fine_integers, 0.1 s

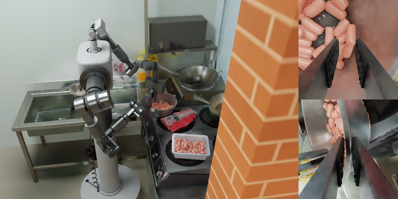R 375 92 101, 51 60 -62, -40 -47 -79, 8. L 408 249 85, -2 4 -100, -70 71 5, 20. Camera 116 -1552 1328, 11 82 -56, 99 -14 0
37476,9234,10089,-21234,7800,-3744,828,40779,24890,8506,11942,-28989,-740,1989

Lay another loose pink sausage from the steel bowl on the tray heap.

37491,9216,10083,-21235,7798,-3745,351,40439,24938,6954,12037,-28889,-665,2013
